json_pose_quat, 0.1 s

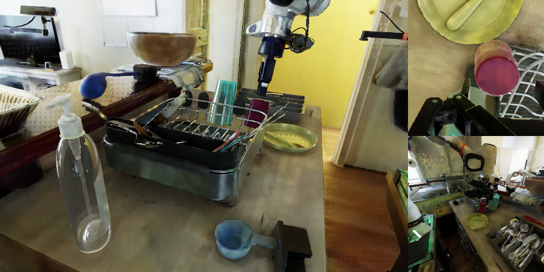R 518 -154 155, 5 25 -97, -26 94 23, 75. Camera 386 601 373, 35 -83 -44, -92 -40 3
{"arm": {"position": [0.518, -0.154, 0.155], "rotation": [0.039, -0.129, 0.984, 0.120], "gripper": 0.075}}

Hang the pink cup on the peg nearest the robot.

{"arm": {"position": [0.515, -0.177, 0.216], "rotation": [0.032, -0.128, 0.985, 0.113], "gripper": 0.074}}
